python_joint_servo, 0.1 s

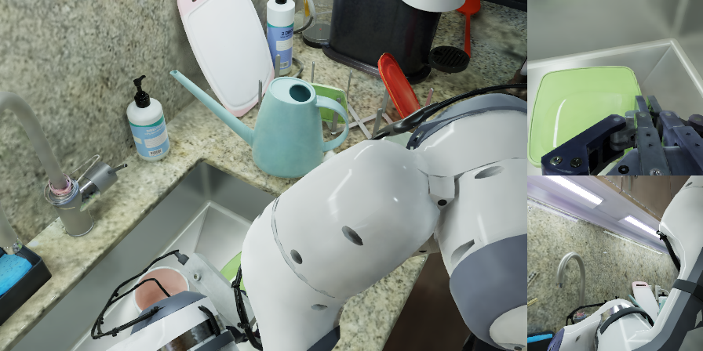R joints 19 60 4 -87 -46 98 -23, 541 42 87, -23 -81 -54, -95 30 -4, 6. Camera 359 401 871, 30 -59 -74, -89 -45 0
arm.servo_j([0.330, 1.040, 0.074, -1.517, -0.795, 1.708, -0.399])
arm.gripper.move(0.006)

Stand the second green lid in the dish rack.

arm.servo_j([0.291, 0.826, 0.069, -1.712, -0.789, 1.728, -0.311])
arm.gripper.move(0.000)
